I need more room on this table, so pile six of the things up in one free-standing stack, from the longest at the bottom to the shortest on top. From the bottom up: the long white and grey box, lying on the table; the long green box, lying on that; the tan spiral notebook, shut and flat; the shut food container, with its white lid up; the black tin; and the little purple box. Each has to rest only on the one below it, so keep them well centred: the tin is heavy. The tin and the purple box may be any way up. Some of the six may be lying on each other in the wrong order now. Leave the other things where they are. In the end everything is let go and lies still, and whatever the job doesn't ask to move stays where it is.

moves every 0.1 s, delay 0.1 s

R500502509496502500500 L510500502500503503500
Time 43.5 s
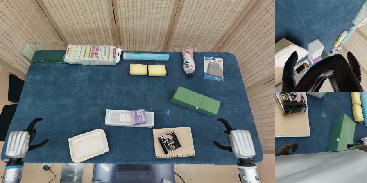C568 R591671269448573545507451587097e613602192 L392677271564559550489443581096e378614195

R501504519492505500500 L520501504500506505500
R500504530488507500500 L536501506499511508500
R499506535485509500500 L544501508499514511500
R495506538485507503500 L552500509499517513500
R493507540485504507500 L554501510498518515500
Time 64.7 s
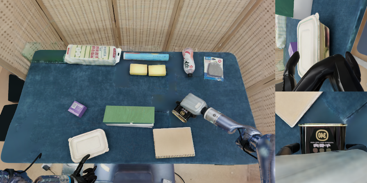C568 R567697302493599487431505572092e587593243 L445700237508556583518581444090e394585241

R510506521500518501490
R506505515500513502490
R502501509501506501490
R501498505
R501497503
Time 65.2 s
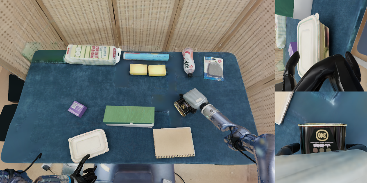C568 R571700309489599489449504586092e587595243 L445700237508556583518581444090e394585241

R501497503
R500497503
R500497503
R501498502
R501498501
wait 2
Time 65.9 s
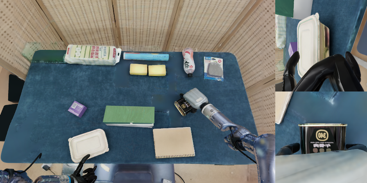C568 R571699309489599489449504586092e587595243 L445700237508556583518581444090e394585241

hold
hold
R499504501
R499507501
R499509501
R500507500
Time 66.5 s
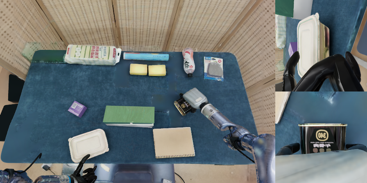C568 R571701310489599490449503586092e587596243 L445700237508556583518581444090e394585241

R500506500
R500508500
R500507499
R499504499
hold
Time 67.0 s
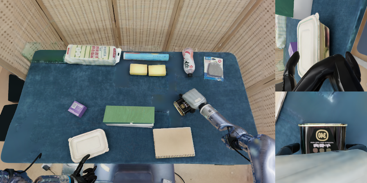C568 R571704310489599490450503586092e586599243 L445700237508556583518581444090e394585241

hold
hold
R500501499500500500514
R500501499500500500510
R500501499500500500507
hold
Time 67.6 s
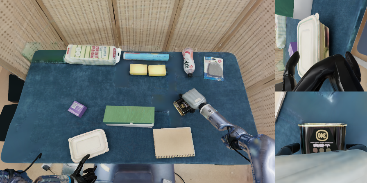C568 R571703311489599490449503586092e586599243 L445700237508556583518581444090e394585241

R500502499
R500501499
R501495499
R501489499
R501480501
R500476501
R499477500500501500500
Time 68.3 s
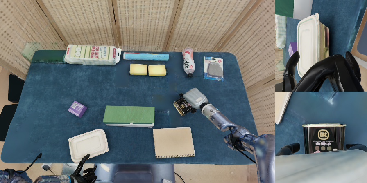C568 R571699310489599490450503586092e587594243 L445700237508556583518581444090e394585241

R497480497499501500500
R491486488495505502500
R487491481492509503500
R481496472488514504500
R478497468486516505500
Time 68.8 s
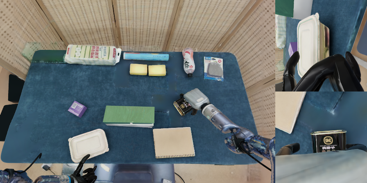C568 R567692303485597483458510590092e586583243 L445700237508556583518581444090e394585241

R476501466484517507500
R478505466484517506500
R482509469486514504500
R484510473488511503500
R485513474488511503500
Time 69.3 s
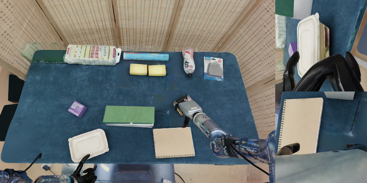C568 R556694287468588465483531594092e578574246 L445700237508556583518581444090e394585241

R485515473487511503500
R488513477489508502500
R490510483492505501500
R495505491496502500500
R499501497
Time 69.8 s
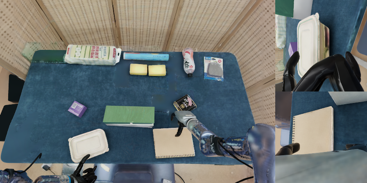C568 R550700277458579456495546588092e570575249 L445700237508556583518581444090e394585241

hold
hold
hold
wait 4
R500500500500500500460
R500500500500500500460
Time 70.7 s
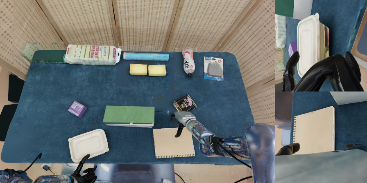C568 R550700276459579455495547588082e570575249 L445700237508556583518581444090e394585241

R500500500500500500481
hold
hold
hold
hold
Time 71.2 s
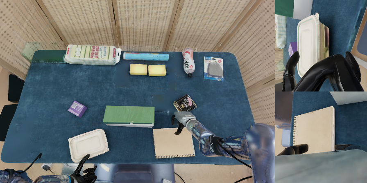C568 R550700276459579455495547588053e570576249 L445700237508556583518581444090e394585241

hold
R501511500
R502521499
R500525497
R498523498
R499513487
R500504474
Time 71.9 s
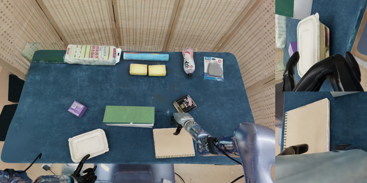C568 R551709276459580455495547588053e570584251 L445700237508556583518581444090e394585241

R502501463
R503501460
R503501465
R501501471
R500491485
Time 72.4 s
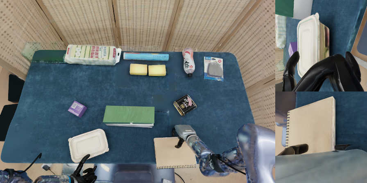C568 R551709260459580455495547588053e574586250 L445700237508556583518581444090e394585241

R500481495
R501482501500503502500
R501489496498506503500
R500493486494511506500
R500493481492516509500
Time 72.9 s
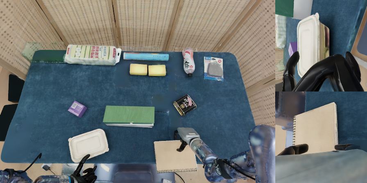C568 R552703256453577456499549587053e577581247 L445700237508556583518581444090e394585241

R503493474490520512500
R503492470489522513500
R503492468489523513500
R502491468489524514500
R502492468488524514500
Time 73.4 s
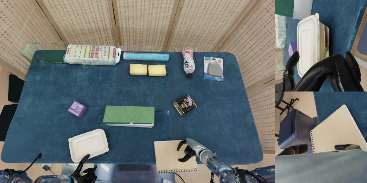C568 R552699244426558466516564575053e590578238 L445700237508556583518581444090e394585241

R502493469488524514500
R501494470489524513500
R502495469489524512500
R500496470489525512500
R499497471489525512500
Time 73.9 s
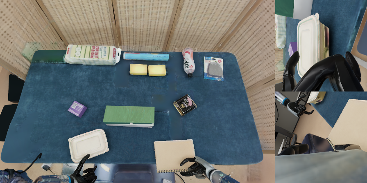C568 R553695227405530500527584546053e606579217 L445700237508556583518581444090e394585241

R500501476489525512500
R500505480489525512500
R499511485490525512500
R498515488490526512500
R498522495491527512500
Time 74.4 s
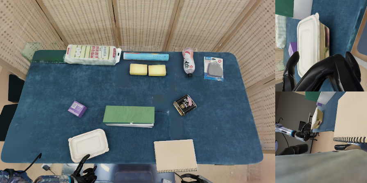C568 R553698217410513540522596516053e613586193 L445700237508556583518581444090e394585241

R497527500491527512500
R497528504492526511500
R497526506493524510500
R498518508494519508500
R498512509495514507500
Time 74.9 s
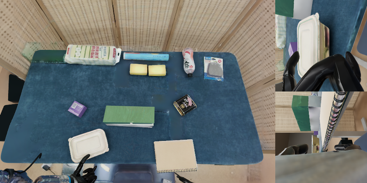C568 R553711217434507575505600495053e611603178 L445700237508556583518581444090e394585241

R498509515498508503500
R498507521
R498503524
R498501523
R498500513
